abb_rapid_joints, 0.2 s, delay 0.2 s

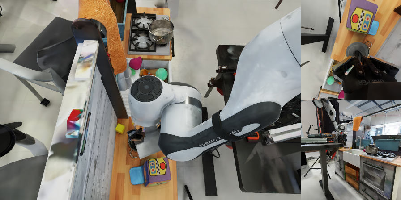R joints 29 56 -16 -95 25 148 62, 638 157 86, 0 2 -100, 90 44 1, 13. Camera 619 362 786, 2 -46 -89, -100 -6 1
MoveAbsJ [28.7,56.0,-16.0,-95.2,25.1,148.0,62.2], vmax, fine, tool0;
g_MoveTo 13.1;

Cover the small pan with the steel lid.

MoveAbsJ [28.1,62.1,-16.6,-87.6,24.6,146.2,64.0], vmax, fine, tool0;
g_MoveTo 0.3;
